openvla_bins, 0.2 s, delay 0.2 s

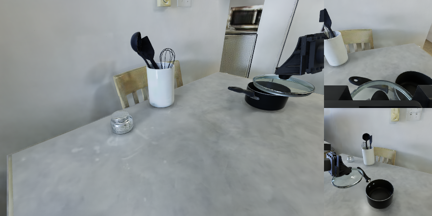R 385 -115 498, -42 -16 89, 89 -24 38, 32. Camera 360, -4 -87 -50

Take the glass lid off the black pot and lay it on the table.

126 162 134 128 123 125 0
